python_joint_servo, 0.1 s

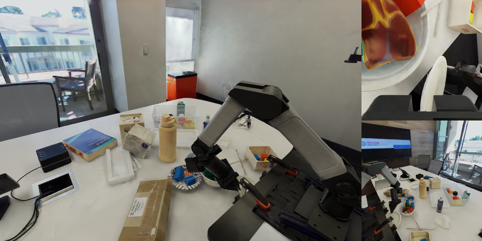R joints 20 142 78 -58 31 58, 250 33 82, -24 -64 -73, -38 -63 67, 3. Camera 45 528 621, 66 -59 -46, -66 -75 3
arm.servo_j([0.355, 2.470, 1.363, -1.009, 0.544, 1.005])
arm.gripper.move(0.003)

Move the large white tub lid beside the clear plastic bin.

arm.servo_j([0.304, 2.310, 1.303, -0.940, 0.490, 0.995])
arm.gripper.move(0.002)
